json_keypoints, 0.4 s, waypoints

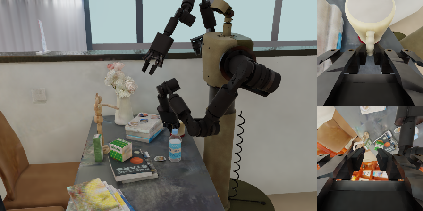R 386 -47 417, 49 30 -82, -78 57 -26, 31. L 242 -87 59, -27 -47 -84, -87 50 0, 15. Camera 492 1494 791, -10 -93 -34, -99 10 0
{"right": {"points": [326.5, -82.8, 515.5, 405.4, -61.4, 424.0, 366.1, -32.5, 410.9]}, "left": {"points": [274.8, -30.5, 160.2, 226.9, -78.2, 59.5, 256.9, -95.5, 59.4]}}

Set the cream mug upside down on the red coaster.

{"right": {"points": [329.0, -79.9, 519.0, 407.7, -59.8, 427.1, 367.7, -30.2, 413.7]}, "left": {"points": [275.6, -31.6, 155.2, 234.0, -83.1, 54.6, 251.4, -93.0, 54.5]}}
